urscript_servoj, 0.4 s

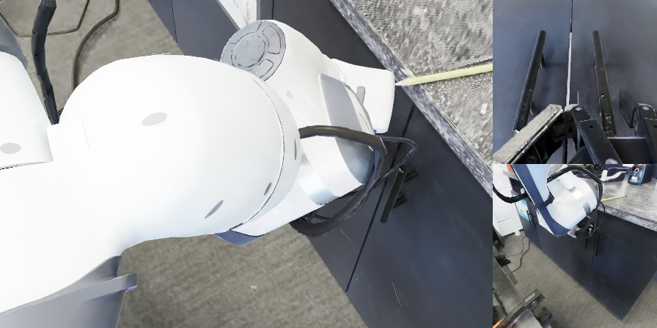R joints -13 71 19 -79 -95 168 76, 746 102 -163, 49 2 -87, -5 100 -1, 36. Camera 374 -264 691, 22 42 -88, 88 -47 0
servoj([-0.2320, 1.2395, 0.3403, -1.3822, -1.6522, 2.9303, 1.3236])
rq_move(147)

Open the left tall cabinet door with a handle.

servoj([-0.2259, 1.2578, 0.3410, -1.3543, -1.6552, 2.9309, 1.3375])
rq_move(211)
